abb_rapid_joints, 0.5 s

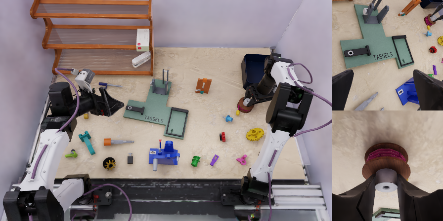R joints -15 126 100 -65 -1 64, 402 -373 43, -1 1 -100, -98 -20 1, 30. L joints 3 59 42 -12 43 -11, 297 200 213, 67 -65 -35, -45 -74 49, 90. Camera -154 12 966, 48 -1 -88, 0 -100 1
T_ROB_R: MoveAbsJ [-14.7,125.6,100.3,-64.7,-0.7,64.0], vmax, fine, tool0;
T_ROB_R: g_MoveTo 29.7;
T_ROB_L: MoveAbsJ [3.2,58.8,42.0,-11.7,43.1,-11.0], vmax, fine, tool0;
T_ROB_L: g_MoveTo 89.6;

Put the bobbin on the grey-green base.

T_ROB_R: MoveAbsJ [-14.7,125.9,100.7,-65.0,-0.6,64.0], vmax, fine, tool0;
T_ROB_R: g_MoveTo 52.9;
